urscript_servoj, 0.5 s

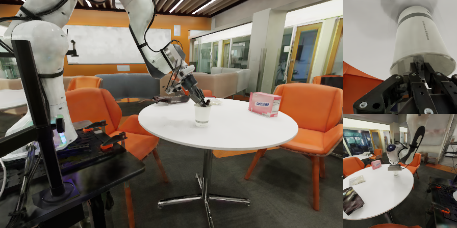R joints 15 31 -29 -120 -56 159 112, 611 -198 104, 22 -57 -79, 94 35 1, 17. Camera -75 -717 332, 64 71 -30, 74 -67 0
servoj([0.2628, 0.5460, -0.5081, -2.0915, -0.9853, 2.7666, 1.9587])
rq_move(207)

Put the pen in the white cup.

servoj([0.2579, 0.5351, -0.5055, -2.1007, -0.9815, 2.7693, 1.9501])
rq_move(147)
